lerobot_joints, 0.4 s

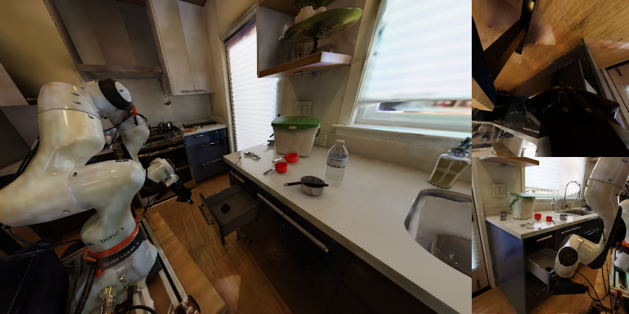R joints 73 36 -23 -138 -36 148 145, 321 218 -212, 22 -53 -82, 86 50 -10, 0. Camera 73 -478 380, 64 65 -41, 68 -73 -9
{"j1.pos": 72.8, "j2.pos": 35.5, "j3.pos": -22.9, "j4.pos": -137.9, "j5.pos": -36.1, "j6.pos": 148.3, "j7.pos": 144.5, "grip.pos": 0}

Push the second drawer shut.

{"j1.pos": 70.3, "j2.pos": 46.7, "j3.pos": -24.3, "j4.pos": -129.8, "j5.pos": -38.6, "j6.pos": 151.9, "j7.pos": 143.1, "grip.pos": 0}
